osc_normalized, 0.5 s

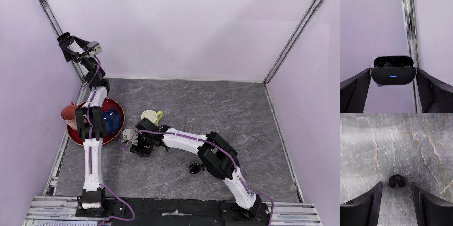R 262 162 25, 0 62 -78, 100 -2 -1, 45. L 619 477 375, 38 51 77, 86 -49 -11, 68. Camera -101 24 939, 54 0 -84, 2 -100 1

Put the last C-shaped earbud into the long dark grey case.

[0.003, -0.001, -0.001, 0.003, 0.005, -0.007, 0.05, 0.000, 0.000, 0.000, 0.000, 0.000, 0.000, -0.08]
